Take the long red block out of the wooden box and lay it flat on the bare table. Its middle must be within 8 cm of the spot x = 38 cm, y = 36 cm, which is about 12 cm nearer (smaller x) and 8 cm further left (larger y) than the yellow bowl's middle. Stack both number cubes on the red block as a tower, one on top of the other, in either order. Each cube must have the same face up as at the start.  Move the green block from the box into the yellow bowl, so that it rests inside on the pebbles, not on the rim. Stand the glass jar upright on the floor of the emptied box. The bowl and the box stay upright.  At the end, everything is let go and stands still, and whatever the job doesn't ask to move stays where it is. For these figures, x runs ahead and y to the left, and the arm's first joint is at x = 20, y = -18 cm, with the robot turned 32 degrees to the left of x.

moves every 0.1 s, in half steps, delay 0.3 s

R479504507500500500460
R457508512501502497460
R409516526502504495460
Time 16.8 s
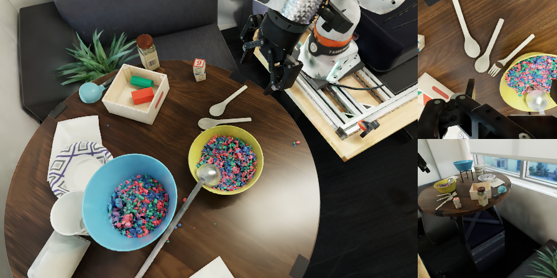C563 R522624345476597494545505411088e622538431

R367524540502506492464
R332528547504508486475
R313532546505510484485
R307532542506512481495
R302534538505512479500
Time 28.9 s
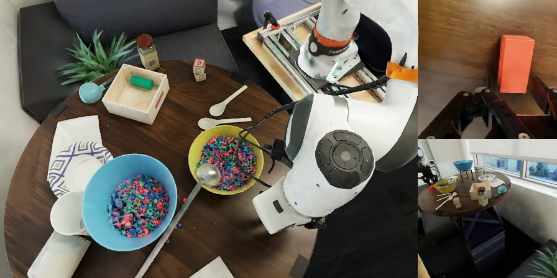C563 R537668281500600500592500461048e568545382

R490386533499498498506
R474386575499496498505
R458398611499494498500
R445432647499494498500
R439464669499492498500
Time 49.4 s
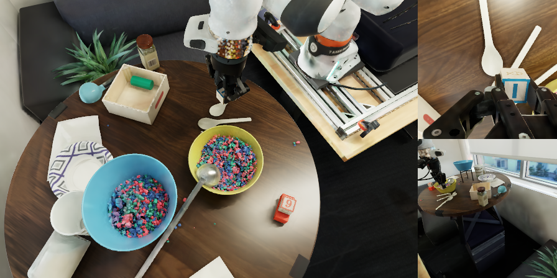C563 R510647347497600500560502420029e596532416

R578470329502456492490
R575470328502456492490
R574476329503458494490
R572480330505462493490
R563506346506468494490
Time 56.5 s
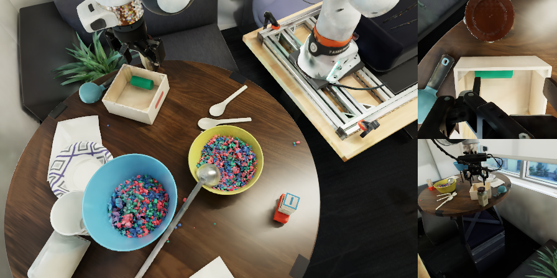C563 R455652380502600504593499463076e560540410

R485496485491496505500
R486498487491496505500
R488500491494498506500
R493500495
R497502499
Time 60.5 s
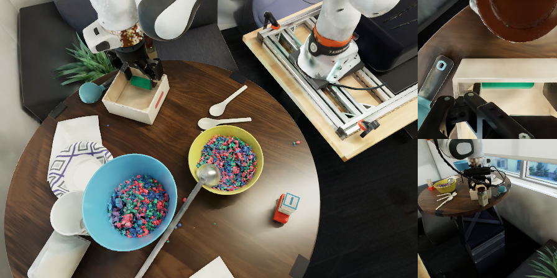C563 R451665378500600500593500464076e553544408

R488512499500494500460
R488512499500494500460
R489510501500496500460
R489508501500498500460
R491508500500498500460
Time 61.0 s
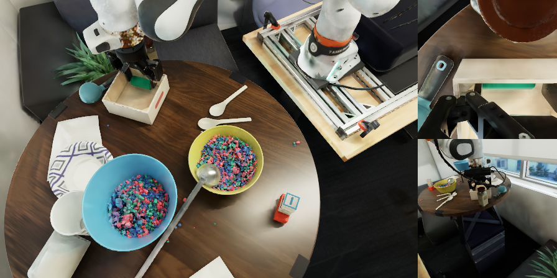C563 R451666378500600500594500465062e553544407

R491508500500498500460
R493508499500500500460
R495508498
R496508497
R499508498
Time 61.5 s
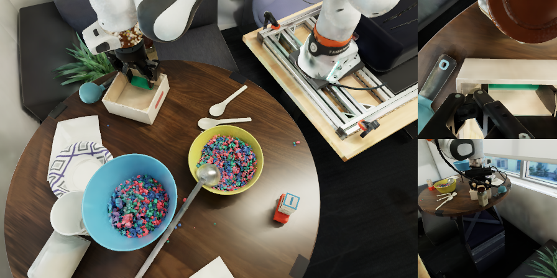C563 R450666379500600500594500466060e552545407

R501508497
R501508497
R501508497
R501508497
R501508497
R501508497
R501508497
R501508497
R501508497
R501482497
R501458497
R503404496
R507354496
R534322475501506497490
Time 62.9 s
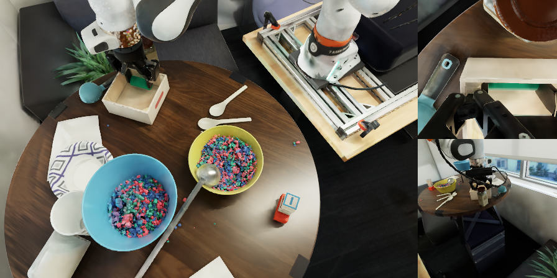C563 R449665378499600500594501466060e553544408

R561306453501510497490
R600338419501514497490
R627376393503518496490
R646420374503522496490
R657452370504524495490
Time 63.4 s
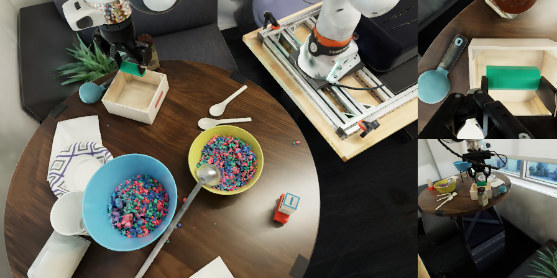C563 R450641373498600499593501464060e560540408

R662466374504524495490
R661470382505526497490
R658468388504526498490
R657464391504528500490
R653478393504526500490
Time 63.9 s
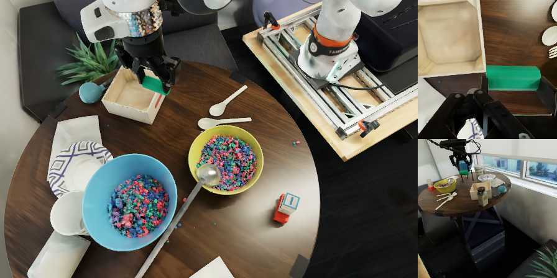C563 R472632344500600498589499454060e572536407

R652492394504526500490
R633542413506524499490
R611586431504522500490
R569624463504520500490
R538646486504516503490
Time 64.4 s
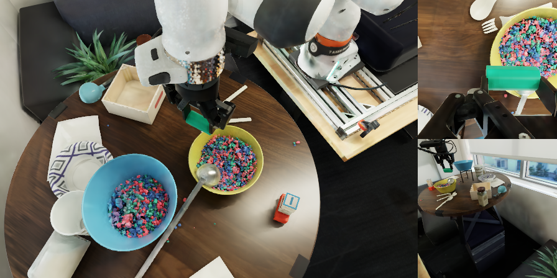C563 R498631319501600498582498443060e577535404

R517628502504512503490
R509600509504508503490
R509560509504506503490
R507532510503504505490
R507512510503504505490
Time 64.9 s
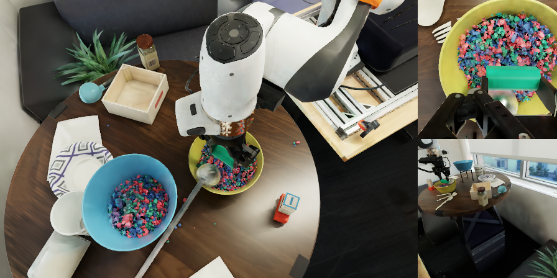C563 R506656312502600499578498438060e573537399

R508502511503504505490
R509502513503504505490
R509502513505504504490
R509502513505504504490
R509502513505504504490
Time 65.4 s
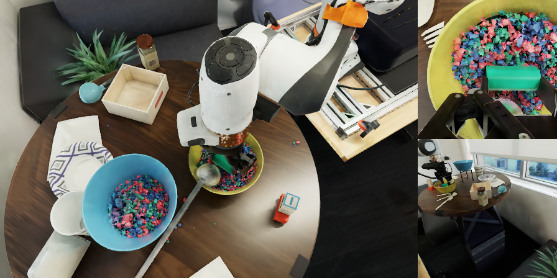C563 R506660312502600498578497437060e570539397

R511502512504504503490
R511502512
R509502513
R509502513
R509502513
R509502513503502501514
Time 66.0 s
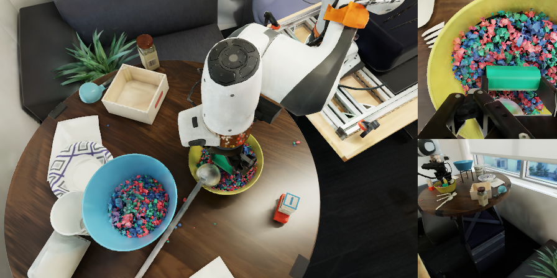C563 R506660312501600499577499437060e570539397

R509502513503502501514
R509502513503502501514
R508500511501502502509
R505492504
R501486502
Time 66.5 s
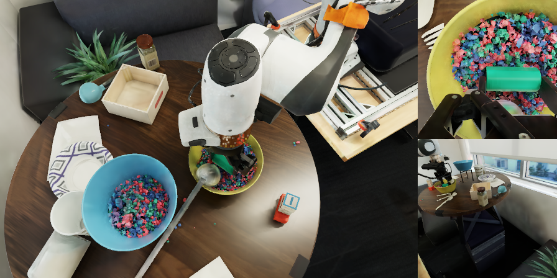C563 R506661313501600500577499436074e570539397

R501486502
R499488503
R502492504
R502498504
hold
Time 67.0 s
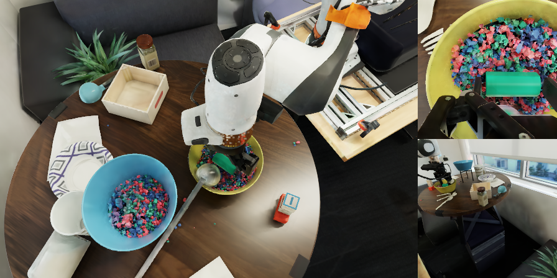C563 R507661313500600499577500436074e571538397

R501482502
R500460500
R493416513502502499494
R486382525501504497494
R466372559501506497495
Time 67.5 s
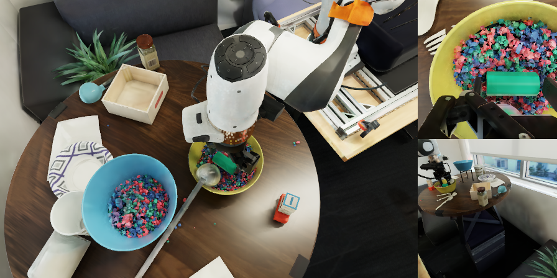C563 R507659314499600499577500436074e573537399

R448380589500508496500
R431414621499508494500
R421444636498508492500
R420470643498510492500
R423484644498510492500
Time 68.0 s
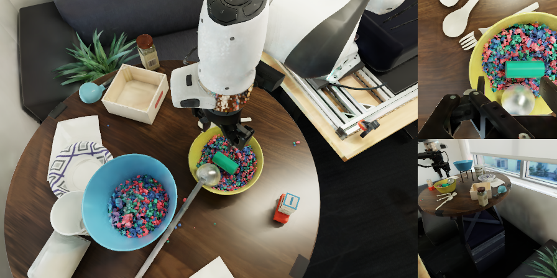C563 R499639325497600501573503431067e580534405

R426488642498510492500
R427486639498510492500
R426484637496510493500
R424482636496508493500
R421480636496508493500
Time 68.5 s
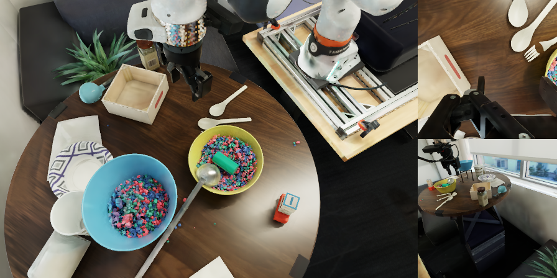C563 R482634354497600501566503425067e583533412

R417478633496508493500
R411482630497506495500
R405490628497506495500
R413516608498504492500
R421536590498502492500
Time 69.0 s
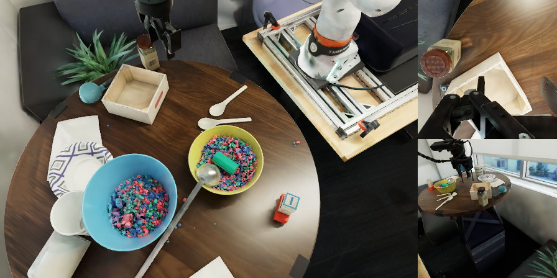C563 R468631383497600501558503419067e580533415

R442552549498498492500
R459556517496496493500
R468542495495494496500
R473524487495494498500
R475510488495496498500
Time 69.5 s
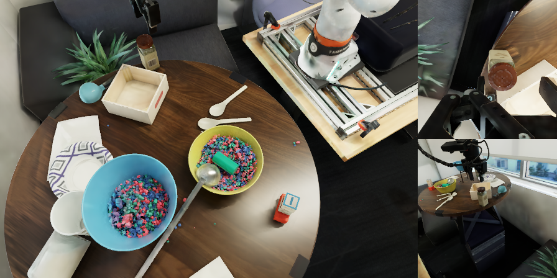C563 R458635401499600502555502416067e574534416

R475504488496496500500
R475502488496496500500
R477504487496496500500
R479506491496496500500
R484506495
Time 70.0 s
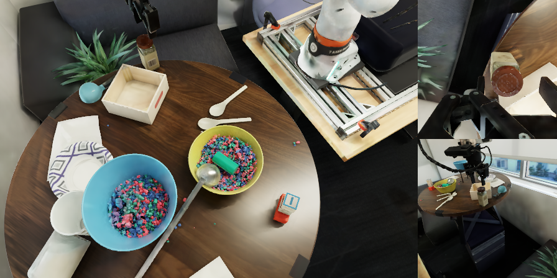C563 R457638401500600502555502417067e571535415

R490506499
R496502500
hold
hold
R503496501
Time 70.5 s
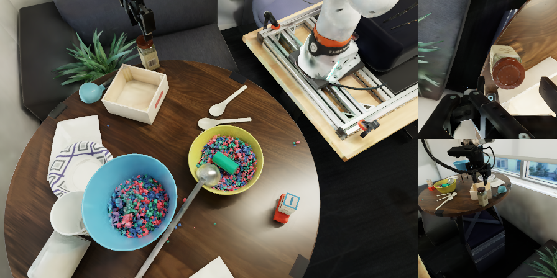C563 R455639399500600500557500418067e569536415

R504498500
R505498502
R505498502
R505498502
R505498502
R505498502
R504498500
R504498500
R505500502
R505500502
R505502502
R504502500
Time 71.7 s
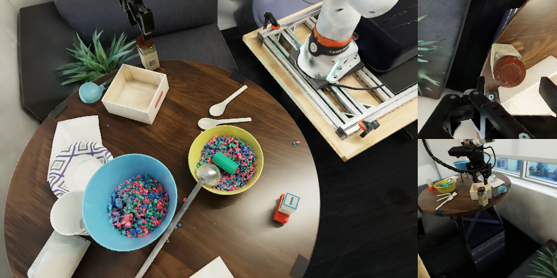C563 R454638399500600500557500418067e569536415

hold
hold
hold
hold
hold
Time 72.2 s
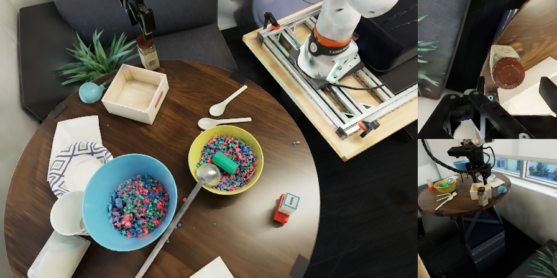C563 R455638399500600500557500418067e569536415

R497518499500510500500
R497536499500518500500
R497556499500520500500
R495572498500516500500
R492570498499512498500
R490562499499508498500
R490544499499506498500
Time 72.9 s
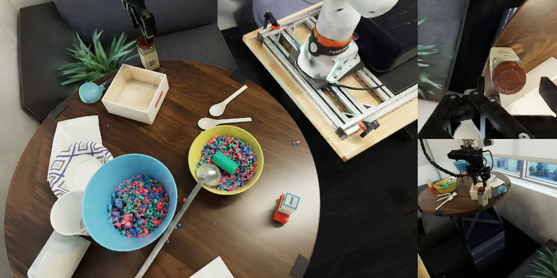C563 R456643400499600500552500414068e568536415

R488532499
R488520499
R488512499
R490510499500504500460
R491510500502504499460
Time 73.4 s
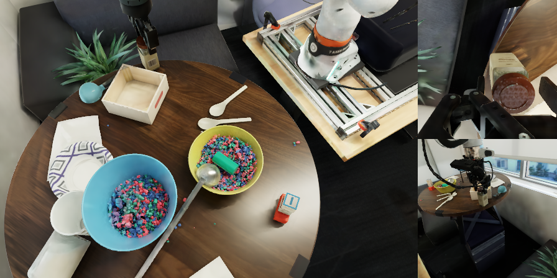C563 R456651399500600499550499413068e565537414

R491510500502504499460
R491510500502504499460
R491508500502502499460
R491508500502502499460
R491508500502500499460
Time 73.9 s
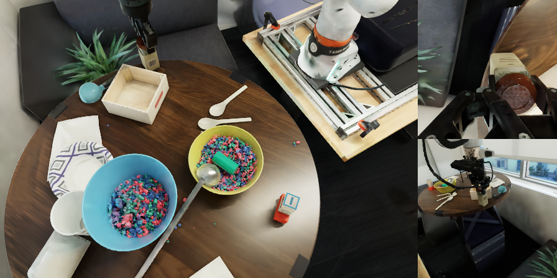C563 R456651399500600499549499413045e565537414

R491508500
R494508501
R496508500
R500508500
R501508502
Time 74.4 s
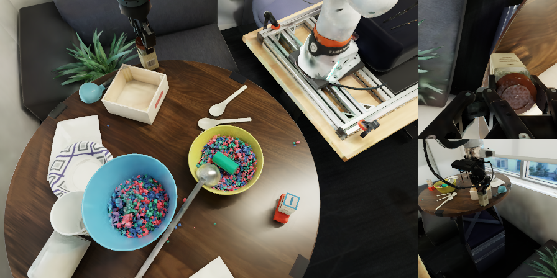C563 R455651399500600499548500412045e564538414

R503508501
R503508501
R503508501
R503508501
R503508501
R503508501
R503508501
R503490501
R503472501
R502432499502496499490
R503394496502494499490
R502354487502490499490
R506330477502486499490
R507332453500482500490
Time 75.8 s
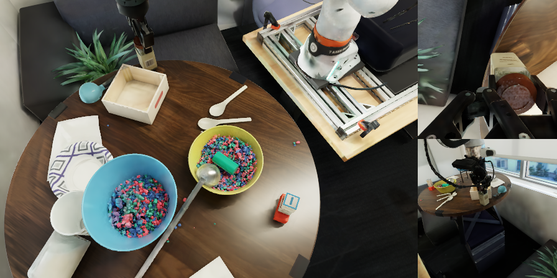C563 R453648399500600500548500413045e565538414

R506346435502480499490
R503390408502478499490
R497430388502478499490
R492480384504480498490
R487516387503482496490
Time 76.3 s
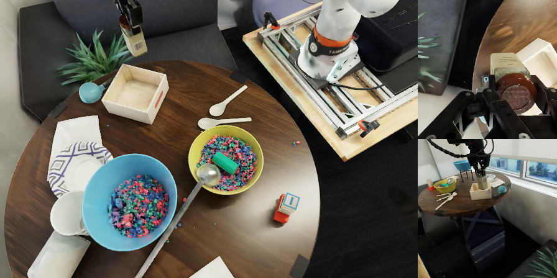C563 R451624390499600499555500416045e567537413

R486560415504486495490
R484588441504488498490
R485600472503492501490
R490600490
R498576501
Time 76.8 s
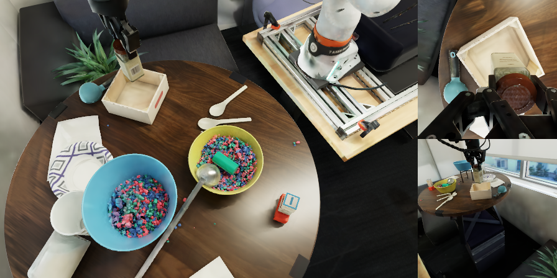C563 R450631369501600499563498423045e561540409

R505552504
R507524505
R507506505
R509502504
R510504506
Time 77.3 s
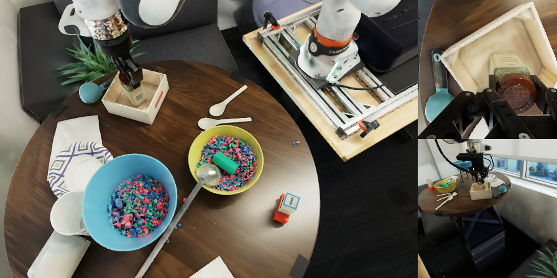C563 R448650367502600499564498423045e554544406

R513504507
R513504507
R513504507
R513504507
R513504507
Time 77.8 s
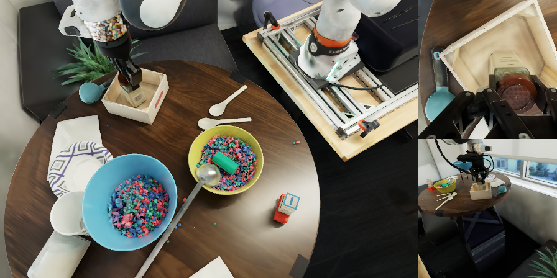C563 R447650367501600499564499423045e554544406

R513504507
R513504507
R513504507
R513504507503498501520
R513504507503498501520
R513504507503498501520
R513500507502498504514
R509490504
R507482501
R507480501
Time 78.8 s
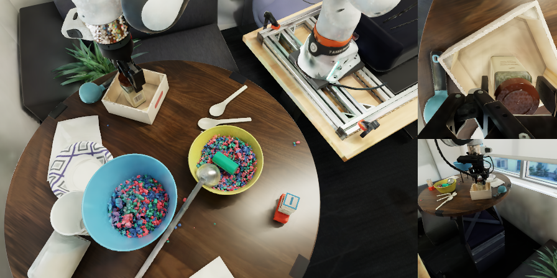C563 R448653368501600500564499423065e554544406

R507482501
R507488501
R505496502
hold
R500504500
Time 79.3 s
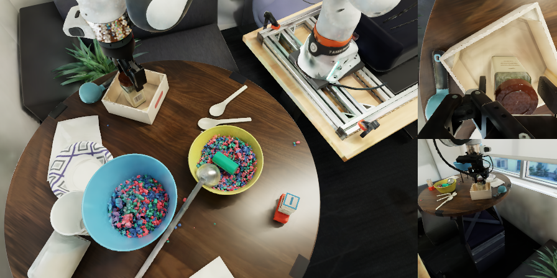C563 R448650368499600500565500424065e555543406

R499482498
R497460499
R503422501501500497523
R512390505501500497523
R528388510501500497521
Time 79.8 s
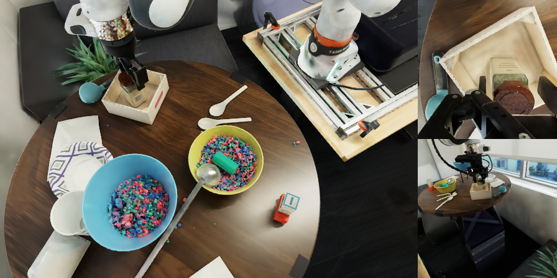C563 R449649368499600500565500424065e557542407

R544398515501500497511
R547428516
R544454515
R533480510
R522494507
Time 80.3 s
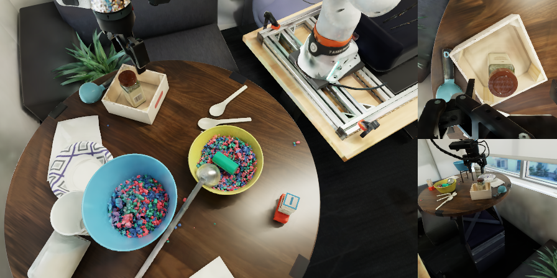C563 R453631370498600500565501424088e564538409

R514500504
R510502501
R504500500
hold
R499496498
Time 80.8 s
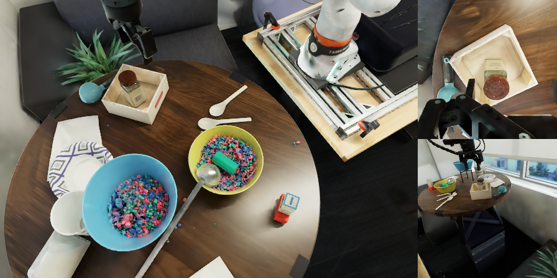C563 R457629371499600500565501424088e568537410

R499496498
R496496497
R496496497
R496496497
R496496497
R497498499
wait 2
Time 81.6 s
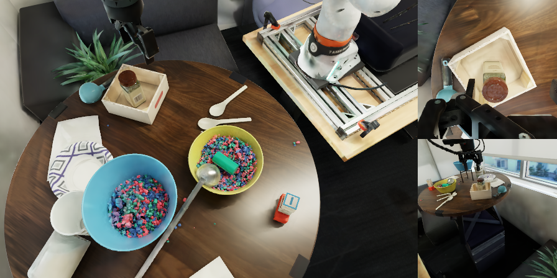C563 R457629371500600501565500424088e569537410

hold
hold
hold
hold
hold
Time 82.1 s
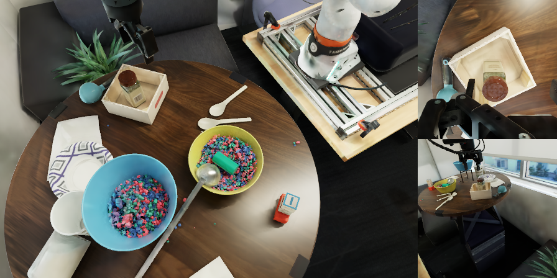C563 R457629371500600500565500424088e569537410

hold
hold
hold
hold
hold
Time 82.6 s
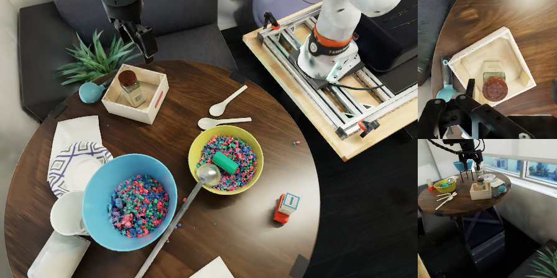C563 R457629371500600500564500423088e568537410

hold
hold
hold
hold
hold
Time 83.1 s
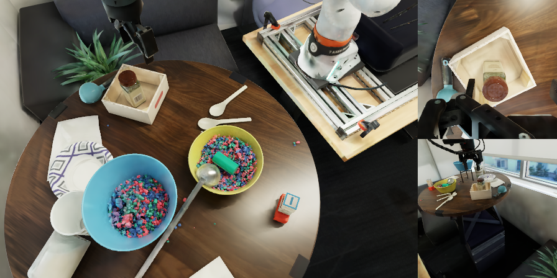C563 R457629371500600500564500423088e568537410

done
